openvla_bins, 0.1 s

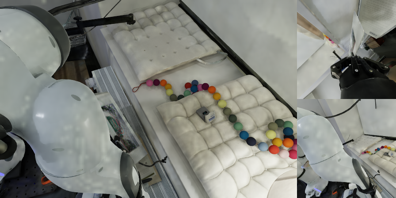R -117 149 775, 2 -65 76, -70 53 47, 3. Camera 897, 0 -58 -81

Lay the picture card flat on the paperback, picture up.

130 139 125 135 133 125 0
